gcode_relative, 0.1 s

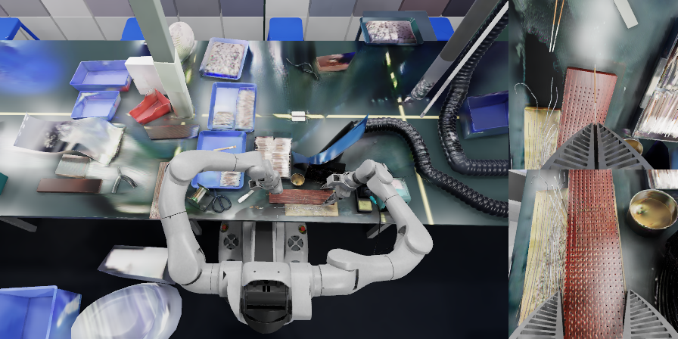R 450 -300 26, 1 43 -90, 100 -3 0, 76. L 458 -80 87, 17 -30 -94, 98 18 12, 0. Camera -110 17 1393, 46 2 -89, 1 -100 -2

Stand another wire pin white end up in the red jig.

T1 G91 G1 X0.0 Y0.0 Z0.0 A0.0 B0.0 C0.0 S72.3
T2 G91 G1 X-1.3 Y-5.0 Z6.0 A-3.4 B-1.5 C1.9 S0.0
